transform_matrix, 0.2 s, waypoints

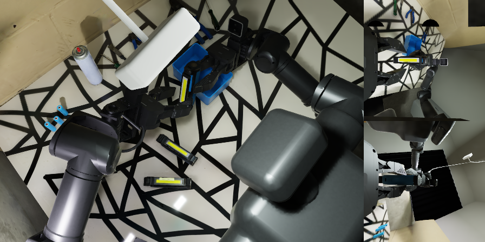R 346 -114 316, 6 95 30, 97 1 -23, 35. L 343 -67 316, -15 -75 -64, -97 -1 24, 56. Camera 130 190 1201, 18 -22 -96, -78 -63 0
right matrix: 0.222 0.973 0.056 0.346 -0.304 0.015 0.953 -0.114 0.926 -0.229 0.299 0.316; gripper: 0.035
left matrix: 0.186 -0.971 -0.150 0.343 -0.660 -0.010 -0.751 -0.067 0.728 0.239 -0.643 0.316; gripper: 0.056

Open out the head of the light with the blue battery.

right matrix: 0.217 0.974 0.065 0.346 -0.298 0.003 0.955 -0.114 0.930 -0.227 0.291 0.315; gripper: 0.000
left matrix: 0.184 -0.974 -0.136 0.354 -0.616 -0.006 -0.788 -0.057 0.766 0.228 -0.601 0.360
